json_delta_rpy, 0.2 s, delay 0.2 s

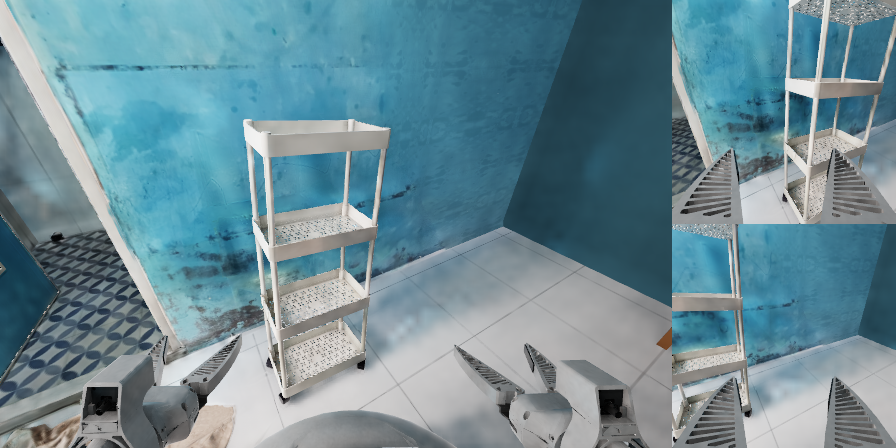R 331 -255 535, 93 1 -38, 1 -100 -1, 118. L 345 265 564, 95 1 -32, 0 -100 -2, 119. Base. Camera 39 26 989, 85 -1 -52, -2 -100 -2

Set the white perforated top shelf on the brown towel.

{"left": {"position": {"x": 4.8, "y": -0.4, "z": -0.1}, "rotation": {"roll": 0.1, "pitch": 0.4, "yaw": -1.3}, "grip": 0.93}, "base": {"forward": 0.5, "left": -0.1, "turn_left": 0.0}}
